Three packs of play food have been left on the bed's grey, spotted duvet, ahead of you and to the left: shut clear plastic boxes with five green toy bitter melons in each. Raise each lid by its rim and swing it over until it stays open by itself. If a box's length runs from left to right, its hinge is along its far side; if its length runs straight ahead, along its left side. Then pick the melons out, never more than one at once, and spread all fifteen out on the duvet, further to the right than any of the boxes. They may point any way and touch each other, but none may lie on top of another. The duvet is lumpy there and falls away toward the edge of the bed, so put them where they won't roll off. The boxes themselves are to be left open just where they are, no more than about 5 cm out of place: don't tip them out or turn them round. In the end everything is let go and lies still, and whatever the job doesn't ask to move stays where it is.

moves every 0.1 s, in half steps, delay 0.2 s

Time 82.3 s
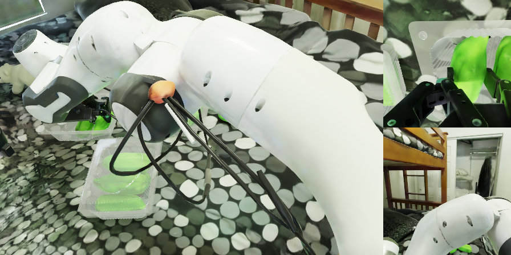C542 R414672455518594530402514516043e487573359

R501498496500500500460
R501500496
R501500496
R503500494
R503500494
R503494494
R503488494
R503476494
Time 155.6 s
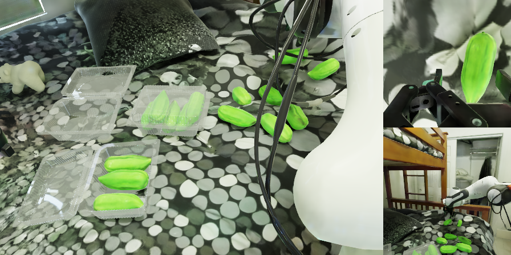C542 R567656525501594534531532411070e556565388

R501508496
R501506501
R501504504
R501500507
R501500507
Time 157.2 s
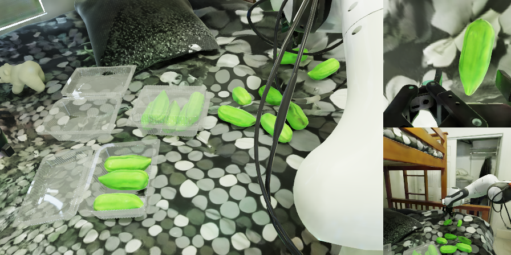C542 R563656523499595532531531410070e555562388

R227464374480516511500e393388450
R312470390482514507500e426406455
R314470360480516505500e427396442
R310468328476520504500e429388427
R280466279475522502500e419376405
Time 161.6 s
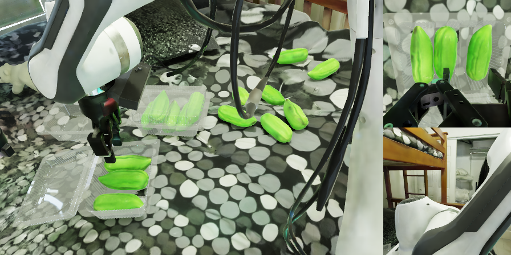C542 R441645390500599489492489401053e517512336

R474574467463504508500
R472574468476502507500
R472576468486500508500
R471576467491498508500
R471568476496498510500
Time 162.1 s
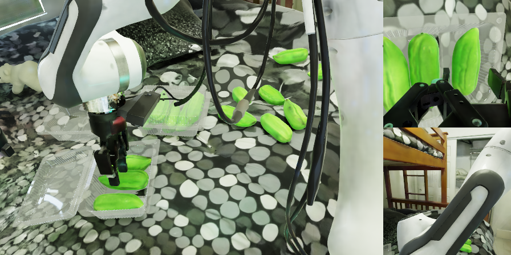C542 R442659383500595468489468406053e512519345

R475560483497500508500
R476546490497500508500
R477536494498502510500
R477522500498502510500
R477514503498500510500
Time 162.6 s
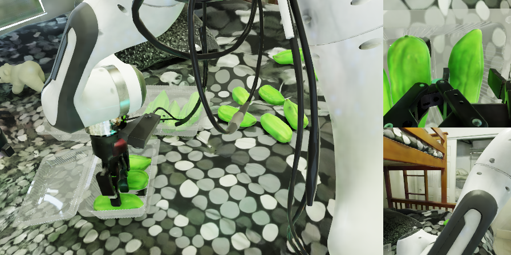C542 R441669378501594466489466407053e507524348

R477508503498500510500
R477508503498500510500
R477508503498500510500
R477508503500502508500
R483508503498502507500
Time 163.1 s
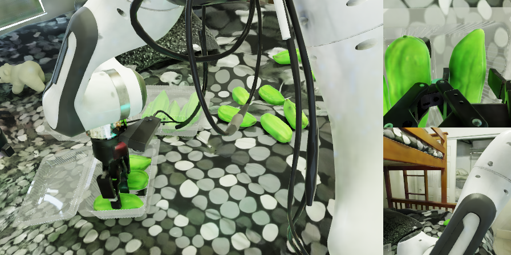C542 R440671378500594465490466407053e507525349

R489506503
R494504503
hold
R501498501500500500460
R503498500500500500460
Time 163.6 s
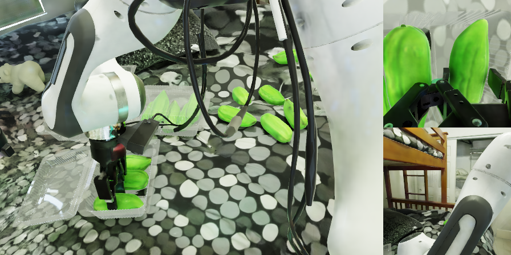C542 R438672378497594465490465407053e506526349

R501498499500500500460
R501498499500500500460
R501498499500500500460
R501498499500500500460
hold
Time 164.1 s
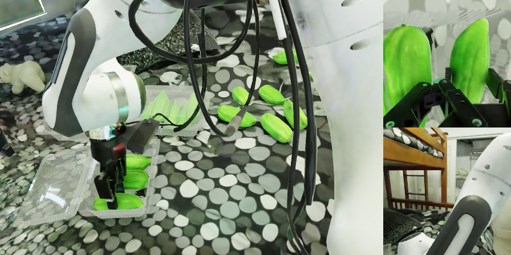C542 R438672379496594465490465407048e506526350

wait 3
R501494499
R501488499
R501476499
R501462499
R501424499
R504390496
R510362493
R516348490
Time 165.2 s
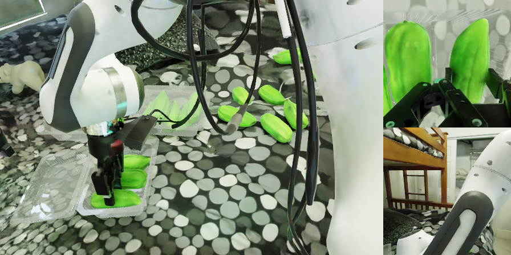C542 R436668379495594466491465407048e508524348

R520348489499502493490
R524352488499502493490
R528398489500502492490
R528440492500502492490
R530478493502502490490
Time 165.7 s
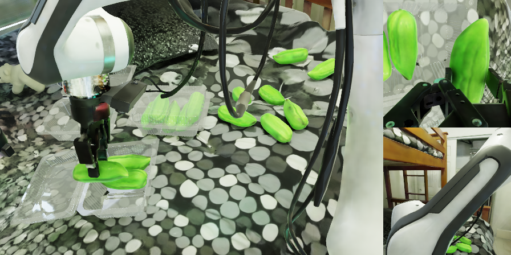C542 R434642379493593465493464407048e516514341

R530498493500502489490
R528502495500502489490
R524500496500502489490
R518496499500502492490
R511494500
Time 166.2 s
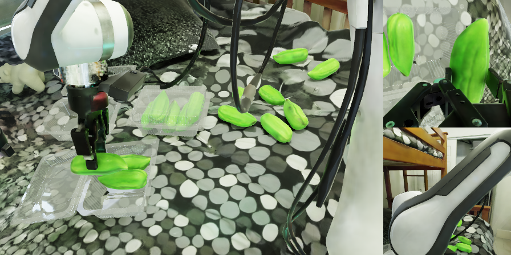C542 R436638379494593465492465407048e519512338

R506492500
R503494500
R500496500
hold
hold
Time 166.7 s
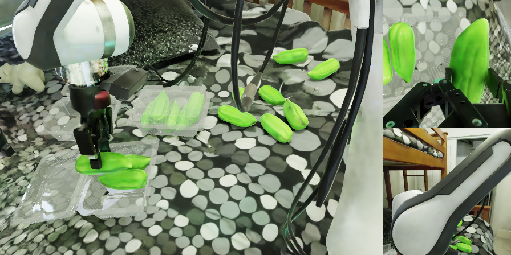C542 R438637379497594465490465407048e519511338

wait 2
R507504513503504500490e501500501
R528508554504516499490e510502513
R565516613510532499490e521504527
R609526678516550499490e536506543
R664534731520566497490e550508557
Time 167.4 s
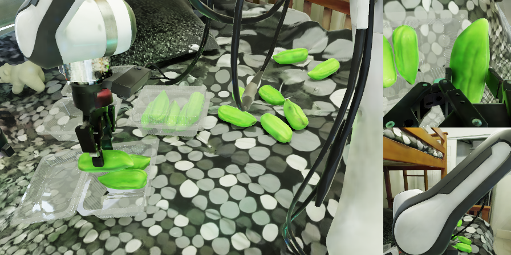C542 R439637380497594466488465407048e519511338

R629530676516552499490e539508546
R661534686518558496490e549510550
R701540695523570495490e557512553
R653534649518554496490e545512543
R708538657520564495490e559514546
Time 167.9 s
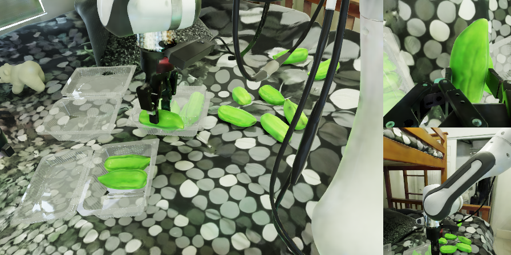C542 R469640418490597478452476415048e529512346

R755538656523574492490e573514546
R695532617520556495490e556512535
R736530608520560495490e567514535
R756528591520566492490e573514529
R690524566517550495490e556512523
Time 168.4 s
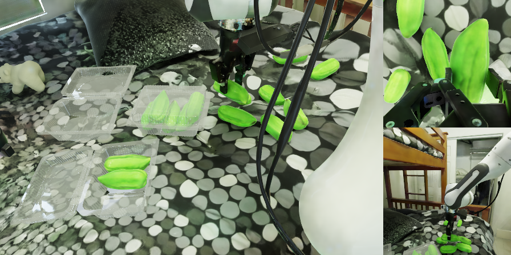C542 R514644445490599494421488440048e541513352

R706524551516550493490e562512521
R696524538516548493490e559512518
R686522528516546493490e556512515
R643520518513534496490e545512512
R579518512509520497490e527510510
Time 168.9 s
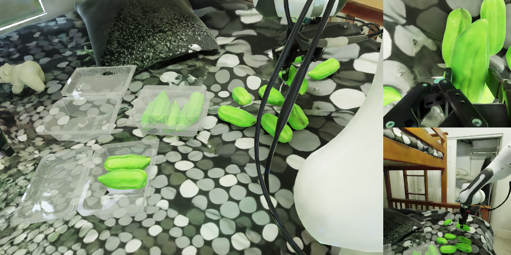C542 R557646455495600506404497471048e552514355

R525514515507510499490
R496514515506504500490
R493514515
R494514514
R497514514
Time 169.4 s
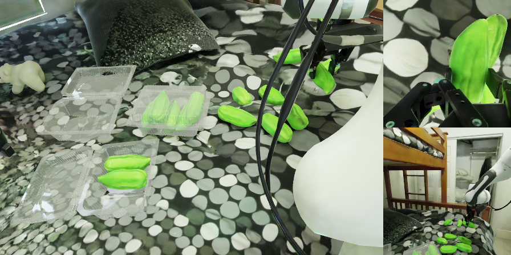C542 R571647456498600509402499482048e557514355

R498512510
R501510507
R503504503
R504500501
R504498501
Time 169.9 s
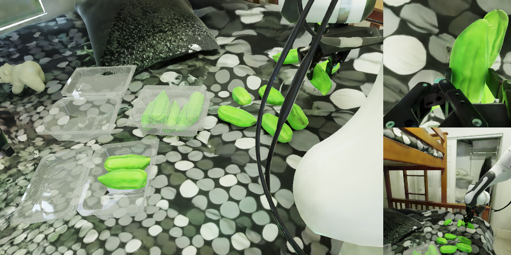C542 R570649457498599511402500482048e557515356

hold
hold
hold
hold
hold
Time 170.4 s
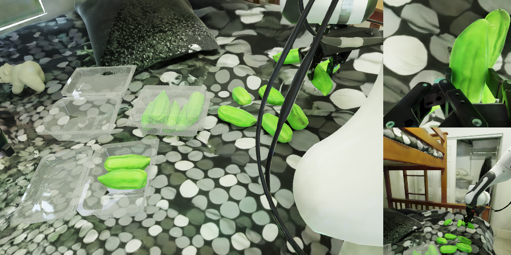C542 R571649457498599511402500483048e557515357

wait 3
R500518500
R500538500
R500558500
R500572500
R499580501
R499580501
R500574503
R500570506
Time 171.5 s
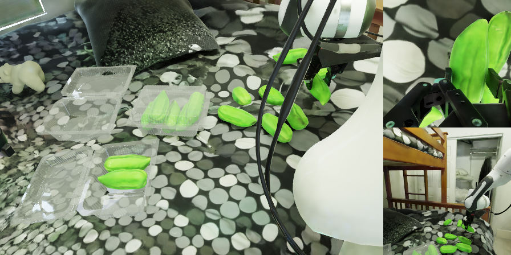C542 R570658457498599511401500483048e558519361

R501560507
R501552510
R501540510
R503532509
R501522507
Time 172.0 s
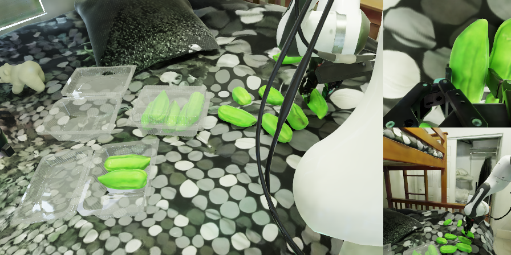C542 R570669456498599511401500483048e559524366

R503514506
R501510504
R501508504
R501508504500498500514
R501508504500498500511
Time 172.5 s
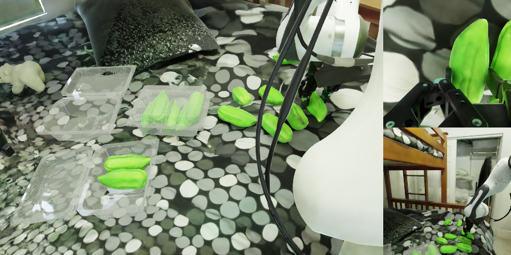C542 R570671457498599511401500483048e559526368

R501506501500498500511
R501506501500498500505
hold
hold
hold
